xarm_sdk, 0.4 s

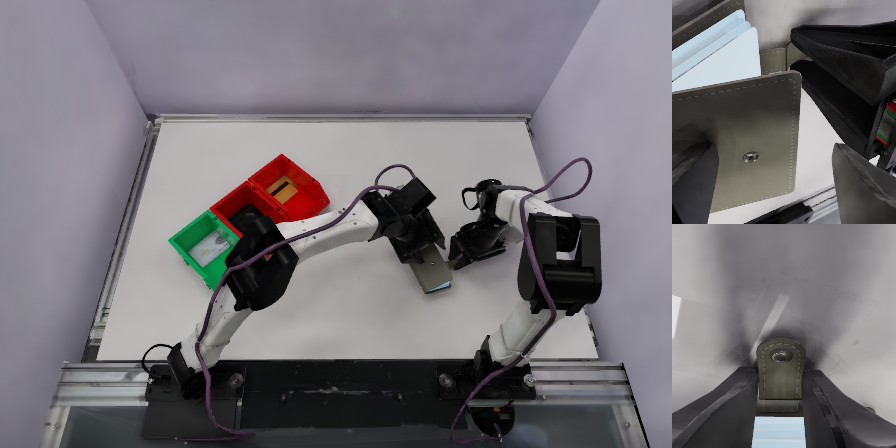R 280 -286 14, -1 2 -100, -93 -36 0, 20. L 274 -205 82, 21 -53 -82, 30 -77 57, 56. Camera -166 12 948, 51 0 -86, 0 -100 0
right.set_servo_cartesian([280.2, -286.0, 14.4, -179.9, 1.4, -68.9])
right.set_gripper_position(195)
left.set_servo_cartesian([274.0, -204.7, 82.1, 145.3, -0.4, 21.4])
left.set_gripper_position(552)

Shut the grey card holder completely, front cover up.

right.set_servo_cartesian([280.1, -286.0, 14.5, -180.0, 1.5, -68.9])
right.set_gripper_position(74)
left.set_servo_cartesian([272.7, -207.2, 80.1, 145.1, 0.0, 21.4])
left.set_gripper_position(551)
